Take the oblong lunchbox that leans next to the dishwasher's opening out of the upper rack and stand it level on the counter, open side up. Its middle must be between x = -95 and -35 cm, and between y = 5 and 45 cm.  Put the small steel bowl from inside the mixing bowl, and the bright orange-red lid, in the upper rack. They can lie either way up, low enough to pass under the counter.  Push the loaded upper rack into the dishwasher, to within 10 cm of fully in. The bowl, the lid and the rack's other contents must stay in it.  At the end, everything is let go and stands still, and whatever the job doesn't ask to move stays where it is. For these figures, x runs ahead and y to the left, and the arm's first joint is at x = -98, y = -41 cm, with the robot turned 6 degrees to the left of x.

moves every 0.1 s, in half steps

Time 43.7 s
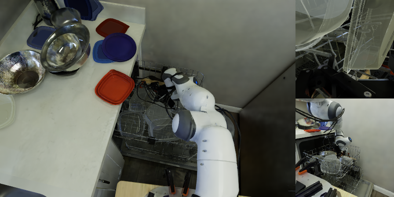C563 R508784406430569519440429537088e550661305

hold
hold
R500498500500500500460
R500498500500500500460
R500498500500500500460
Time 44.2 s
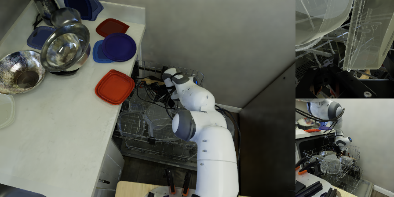C563 R508783406430569519440429536071e550661305

R500498500500500500460
R501506496498500499460
R503506497498500499460
R501506496498500499460
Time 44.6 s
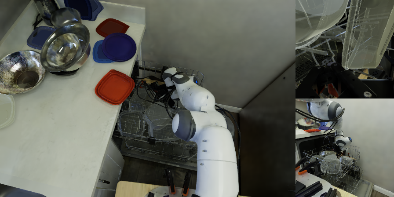C563 R508783407430569519440429536066e550661305

R501506496
R501506496
R501504496
R501504496
R496482494
R489458494
R486428493
R480398491
R482364492
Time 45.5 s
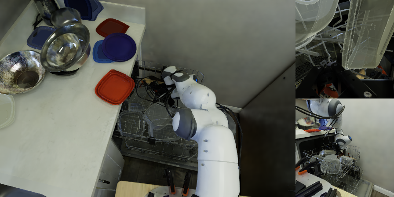C563 R507778406430569518440429537066e551655305

R484340490
R500326477
R503362472
R514360458
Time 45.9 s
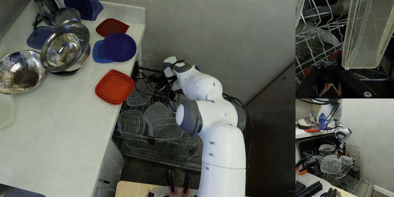C563 R506761407430570518439430536066e551640305

R512400460
R503428465
R496450473
R491466482503504503490
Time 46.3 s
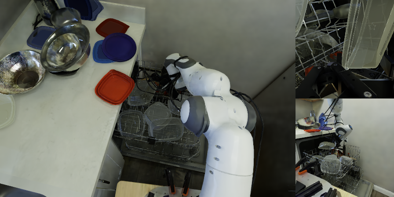C563 R509752404431571516438431537066e553629303

R489470488505504504490
R491474490505504504490
R495482490
R499492491
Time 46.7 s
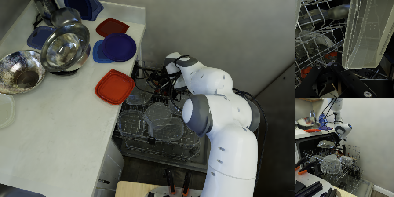C563 R507748403430569519440429537066e554625302

R502502494
R501506498
R499506502
R498504506
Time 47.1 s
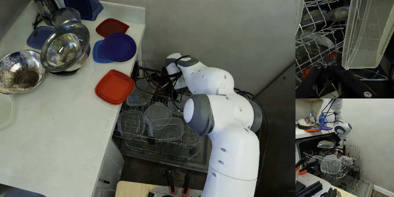C563 R508748402430569519440429537066e554624302

R497502508
R499502508
R500502506
R500504506
R500504506
R500502506
R500504506
R498504506
R499506504
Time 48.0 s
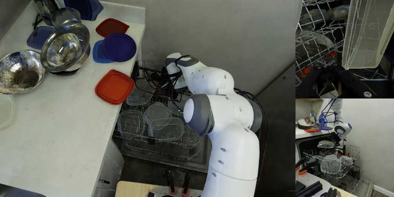C563 R508748402430569520440429537066e554624302

R499506502
R497504501
hold
hold
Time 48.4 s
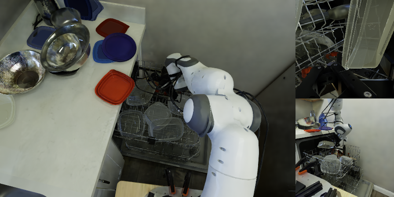C563 R508749403430569520440429537066e554625302

hold
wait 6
R524494479491504501490
R546488459483508500490
R567480440476512502490
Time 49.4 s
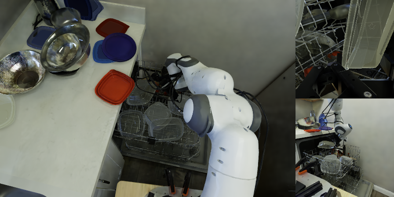C563 R509749402431569520441429539066e554625302

R559476440478508503490
R564466431477510505490
R565462423473510504490
R570460412471510505490
